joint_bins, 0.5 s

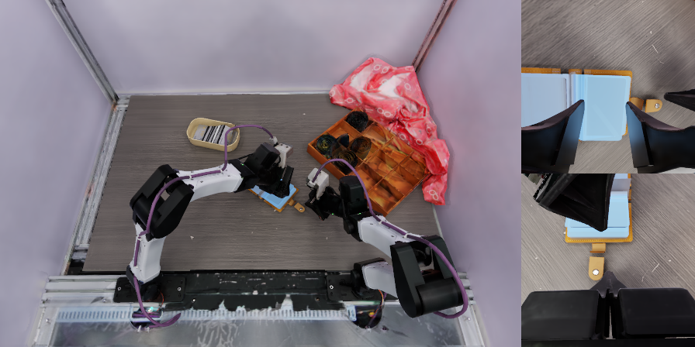R joints 12 70 17 15 -33 -23, 253 -167 37, 52 68 -52, 79 -62 -1, 0. L joints -47 118 77 -9 7 -18, 312 -81 30, 34 -55 -76, -58 -76 29, 56. Camera -158 -29 966, 49 1 -87, -1 -100 -2

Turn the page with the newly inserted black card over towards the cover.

155 138 135 134 152 144 0 140 128 120 143 160 116 153
